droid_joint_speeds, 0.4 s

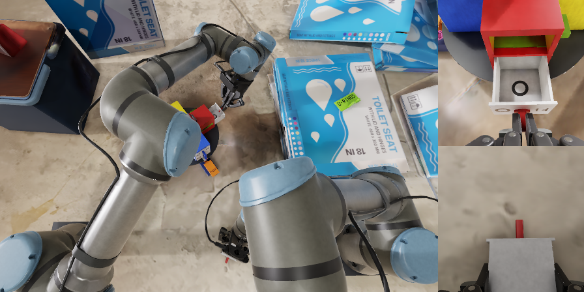R joints 8 -144 -142 30 112 -55, -19 -52 20, -41 20 -89, 43 90 0, 60. L joints -124 -157 -44 -100 99 197, 537 -28 118, -32 44 -84, 81 58 -1, 8. Camera 75 7 945, 33 -1 -94, -1 -100 1

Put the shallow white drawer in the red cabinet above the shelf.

[0.00, 0.00, 0.00, 0.00, 0.00, 0.00, 0.78, -0.01, -0.08, 0.13, -0.13, 0.02, -0.02, 1.00]
